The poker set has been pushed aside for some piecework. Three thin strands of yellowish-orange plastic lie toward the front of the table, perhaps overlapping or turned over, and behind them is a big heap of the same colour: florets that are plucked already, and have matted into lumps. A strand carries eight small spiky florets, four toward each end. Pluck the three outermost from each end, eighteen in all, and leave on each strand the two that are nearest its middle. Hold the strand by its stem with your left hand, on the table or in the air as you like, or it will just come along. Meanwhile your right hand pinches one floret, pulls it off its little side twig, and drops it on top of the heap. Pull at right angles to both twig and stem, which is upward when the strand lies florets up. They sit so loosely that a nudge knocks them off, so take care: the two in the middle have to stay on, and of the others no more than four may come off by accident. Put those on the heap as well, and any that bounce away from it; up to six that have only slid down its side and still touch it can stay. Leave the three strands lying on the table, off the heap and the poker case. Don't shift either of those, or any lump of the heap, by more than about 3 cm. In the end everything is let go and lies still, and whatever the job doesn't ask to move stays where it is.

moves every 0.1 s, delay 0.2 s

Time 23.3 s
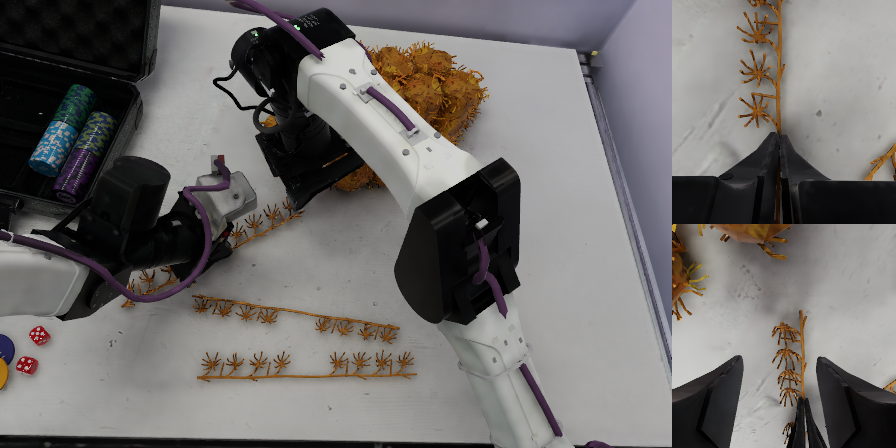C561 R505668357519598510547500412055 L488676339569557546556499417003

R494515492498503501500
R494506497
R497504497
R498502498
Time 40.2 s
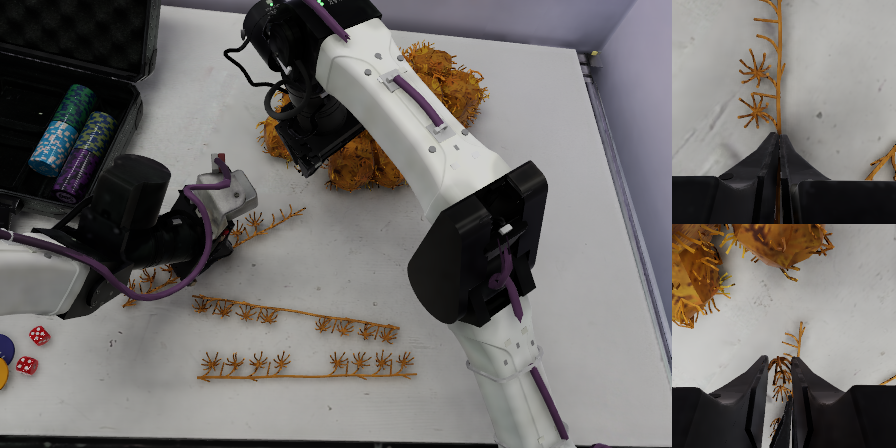C561 R515650365522593529566508425018 L488675339569557546556499417003

R530429568535462481490
R525443572535462479490
R520464572533464479490
R515477575532466480490
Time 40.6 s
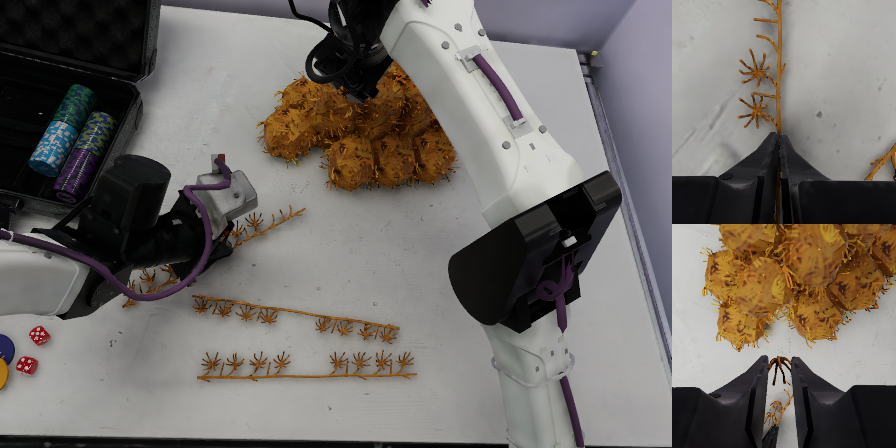C561 R525633380518579559588513455018 L488676339569557545556499417003

R508487567528471483490
R502489559526474487490
R495484543521479492490
R491485531517484495490
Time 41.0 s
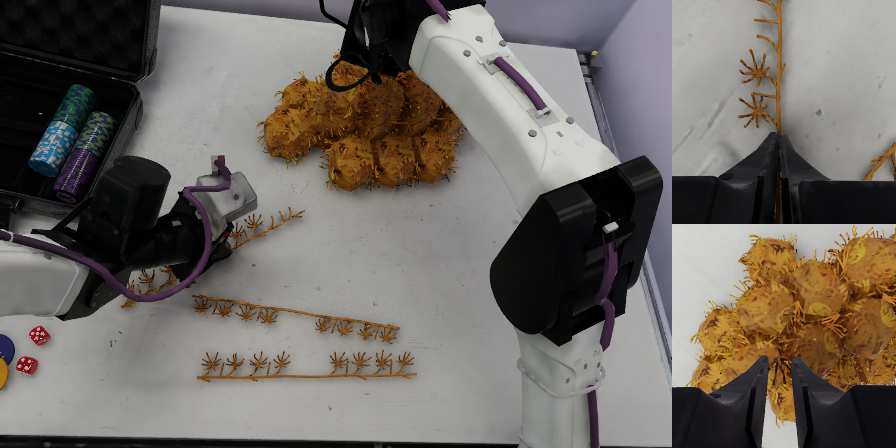C561 R530638396513565575598501483018 L488676338569557545556499417003

R493478520514489498538
R496476513511493500538
R499465505510495502532
R501449500510496503500
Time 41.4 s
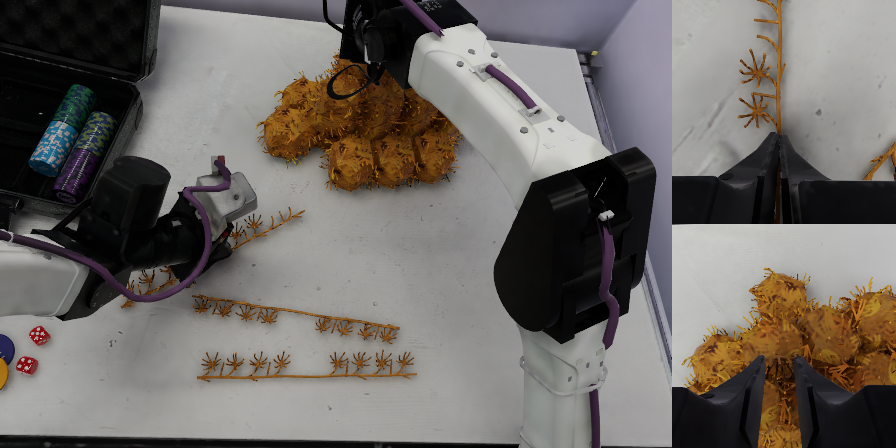C561 R529640401507558581600497494053 L488676338569557545556499417003

R508453483506500505500
R515460467502504506500
R510477449493513510500
R502492441486521515500
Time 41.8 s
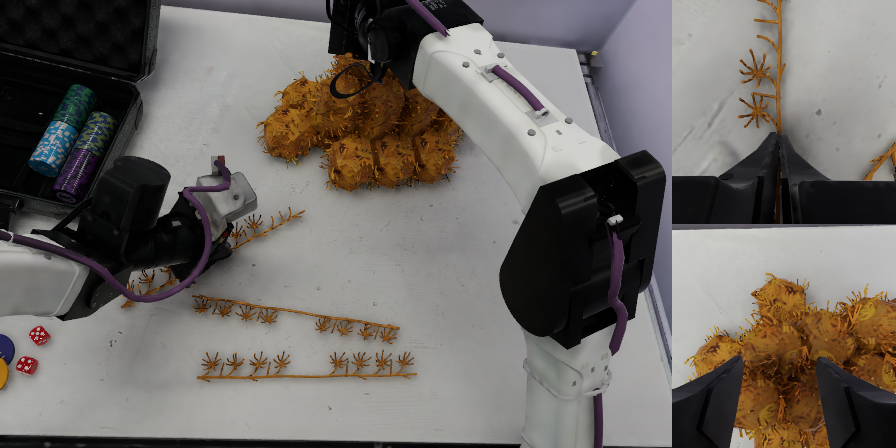C561 R530636399506557582600497494055 L488676338569557545556499417003

R491503439480529519500
R480511435476533521500
R472515440474536522500
R469528445471539521500
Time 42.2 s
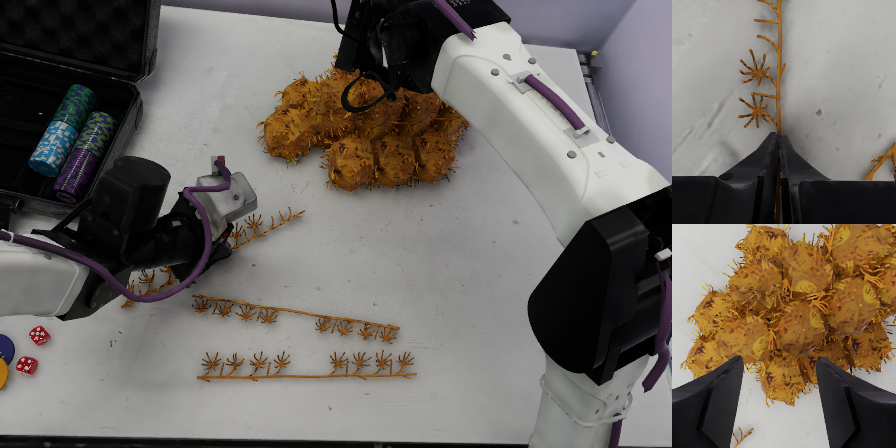C561 R529633381513571569596509473055 L488676338569557545556499417003

R467552450467539519500
R464566450465537519500
R460568451466535519500
R456562454470533519500
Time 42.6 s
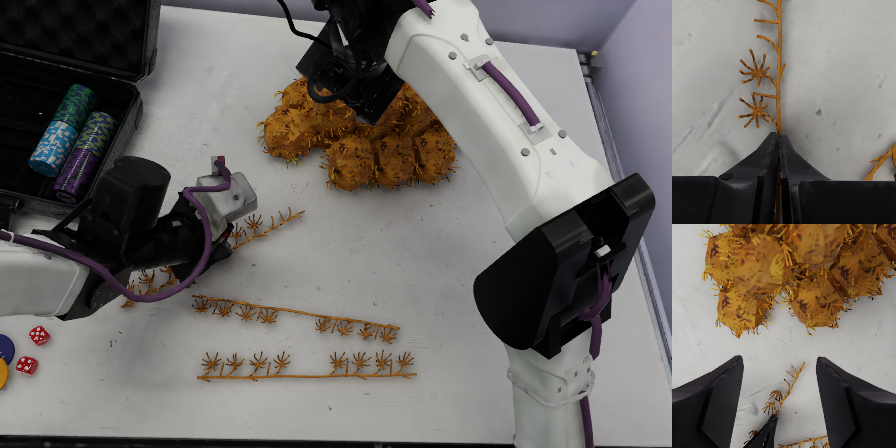C561 R518641369517587545578516440055 L488676338569557545556499417003

R455553458475530517500
R456551460477526515500
R461544468481520513500
R465542474484516510500
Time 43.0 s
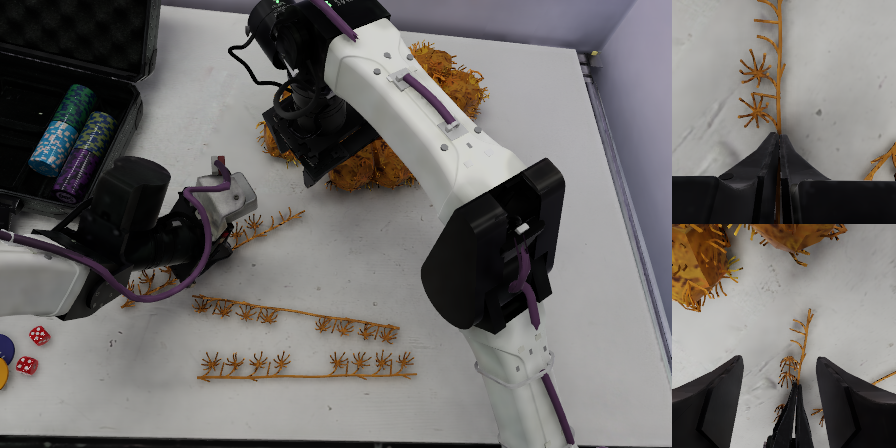C561 R508657359514597520559508420055 L488676338569557545556499417003

R475538482489511507500
R481534485493507504500
R488528487494503502500
R491521490496502502500
